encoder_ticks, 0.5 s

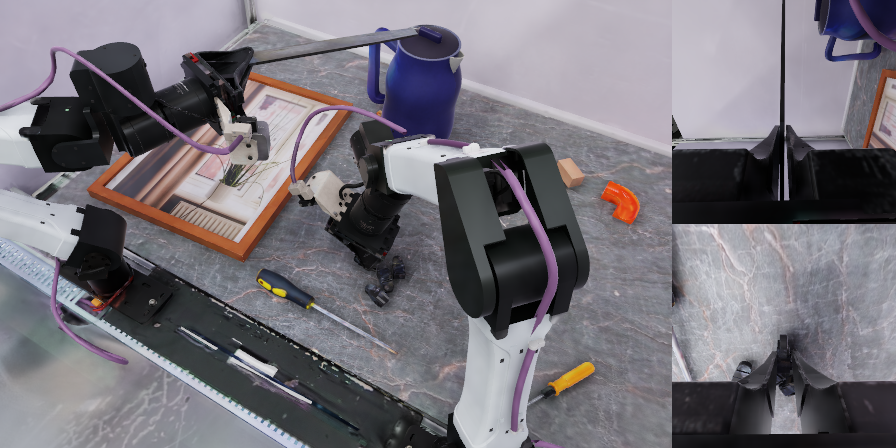R joints 46 107 69 -40 -15 -48, 234 -33 24, -4 33 -94, 99 11 0, 16. L joints -53 38 32 6 -31 91, 253 169 317, 93 -38 0, 0 0 -100, 5. Camera -205 -227 716, 54 31 -78, 50 -87 0
2570,3266,2836,1595,1882,1500,16,1449,2476,2414,2115,1698,3082,5

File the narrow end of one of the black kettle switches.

2553,3065,2740,1726,1900,1578,0,1449,2476,2414,2115,1698,3082,0
